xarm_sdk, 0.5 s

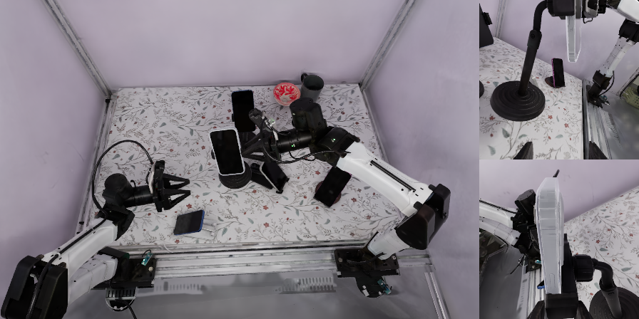R 257 -6 318, -4 94 -34, 89 -13 -45, 25. L 202 174 205, 16 -99 -4, -91 -17 39, 47. Camera -107 32 971, 46 -3 -89, -4 -100 1
right.set_servo_cartesian([256.5, -5.6, 318.2, -127.1, -56.1, 34.3])
right.set_gripper_position(226)
left.set_servo_cartesian([202.1, 173.8, 204.8, 96.1, -66.9, 3.8])
left.set_gripper_position(425)

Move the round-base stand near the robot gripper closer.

right.set_servo_cartesian([236.3, 13.5, 277.3, -125.5, -64.7, 48.6])
right.set_gripper_position(0)
left.set_gripper_position(428)
